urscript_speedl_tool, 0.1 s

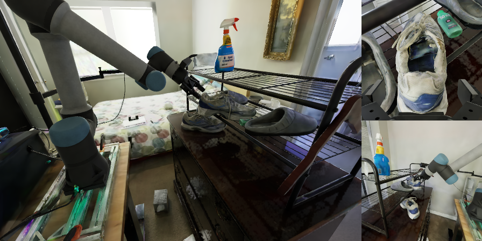R 88 188 688, 74 65 -19, -33 11 -94, 85. Camera 439, -3 43 90, 100 6 0

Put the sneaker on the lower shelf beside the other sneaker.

speedl(in_tool([-0.004, 0.005, 0.063, 0.00, 0.00, 0.00]), a=5)
rq_move(0)
